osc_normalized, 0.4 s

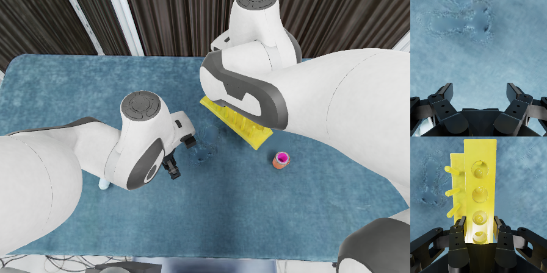R 545 -53 190, 0 -3 -100, 78 -63 2, 37. L 364 141 112, 1 1 -100, -81 -58 -1, 78. Camera 137 -2 859, 38 5 -92, 10 -99 -1

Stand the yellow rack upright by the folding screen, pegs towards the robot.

[0.047, -0.114, -0.004, 0.004, -0.006, 0.290, 0.99, 0.027, -0.239, 0.014, -0.205, -0.084, -0.088, -0.84]
